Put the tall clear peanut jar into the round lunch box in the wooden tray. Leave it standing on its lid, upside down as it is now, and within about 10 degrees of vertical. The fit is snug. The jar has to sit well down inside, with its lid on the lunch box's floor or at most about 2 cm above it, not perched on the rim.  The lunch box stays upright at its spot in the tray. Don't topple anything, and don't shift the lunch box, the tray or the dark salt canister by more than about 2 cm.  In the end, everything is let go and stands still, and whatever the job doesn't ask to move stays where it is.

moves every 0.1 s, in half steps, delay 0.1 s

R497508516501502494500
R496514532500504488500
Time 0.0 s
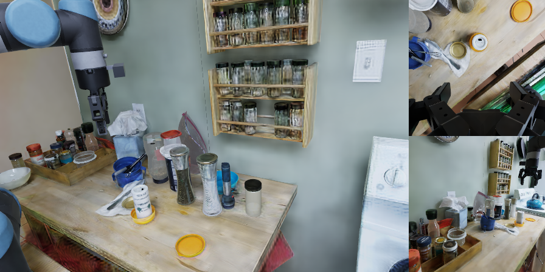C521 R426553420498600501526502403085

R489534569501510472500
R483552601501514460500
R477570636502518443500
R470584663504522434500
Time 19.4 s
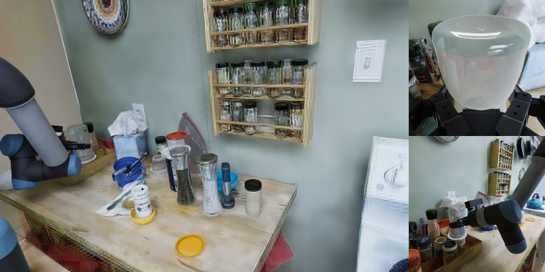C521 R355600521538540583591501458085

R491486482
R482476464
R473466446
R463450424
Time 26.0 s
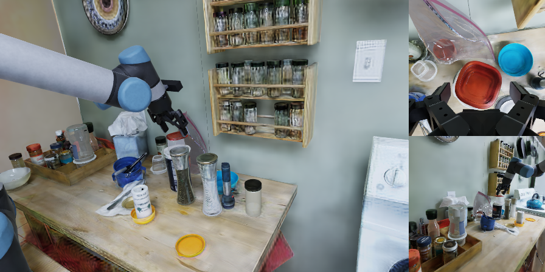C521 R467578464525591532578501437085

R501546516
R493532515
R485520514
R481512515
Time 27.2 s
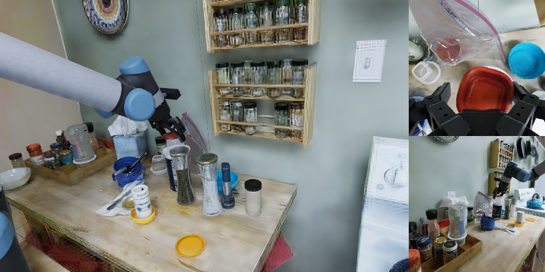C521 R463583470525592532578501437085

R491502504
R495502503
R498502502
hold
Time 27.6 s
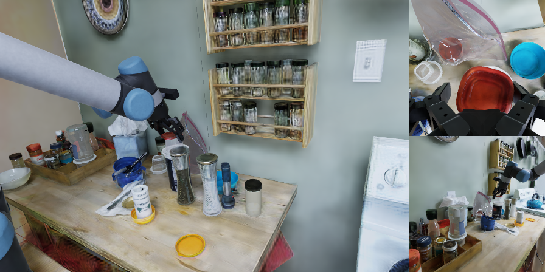C521 R463584470525592532578501437085

hold
R500502498
R505500495
R502488490
R499476486
R486448475
R478422465
R468402453
R464392444
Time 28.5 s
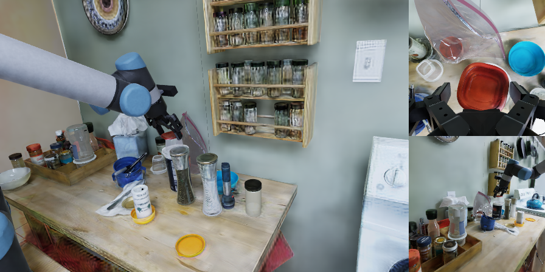C521 R461578467525592531577501437085

R465402449
R468416453
R478440467
R488460477
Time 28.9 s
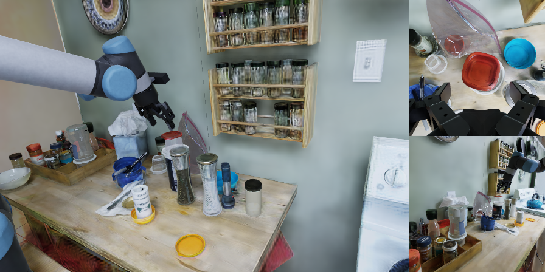C521 R456567461525592531577501437085

R494476487
R499484494
R501490496
R500492498
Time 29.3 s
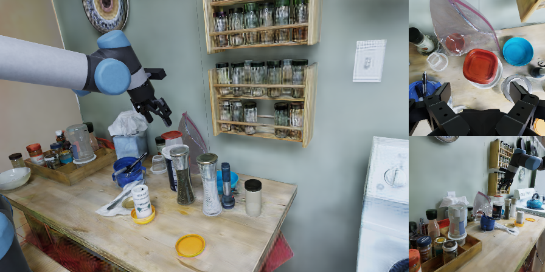C521 R456565460525592531577501437085

R502492498
R502494498
hold
hold
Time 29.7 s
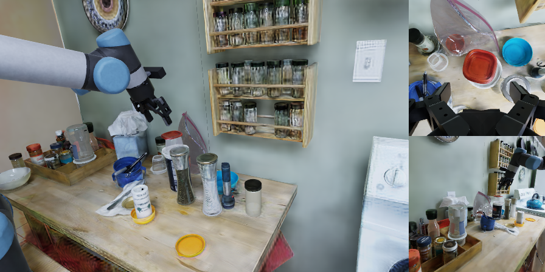C521 R456564460525592532578501437085

hold
hold
hold
hold
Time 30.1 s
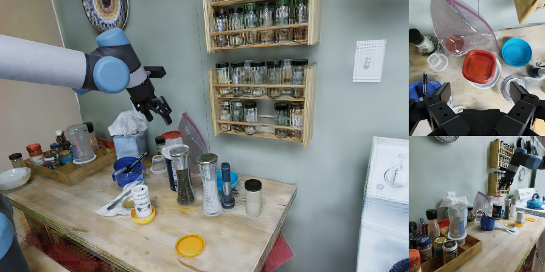C521 R456564460525592532578501437085

hold
hold
hold
hold
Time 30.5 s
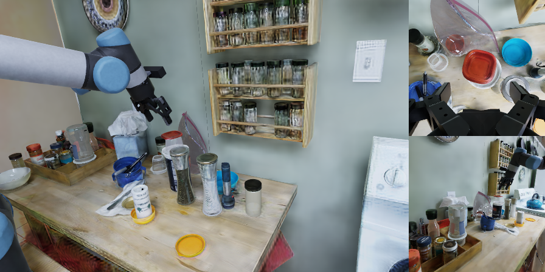C521 R456564460525592532578501437085

hold
hold
hold
hold
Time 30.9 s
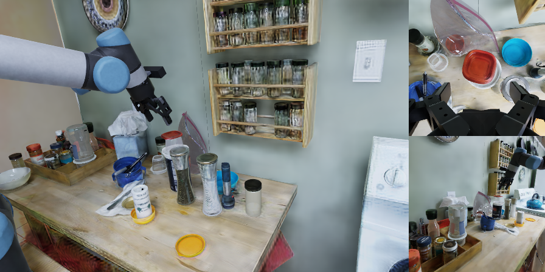C521 R456564460525592532578501437085

done
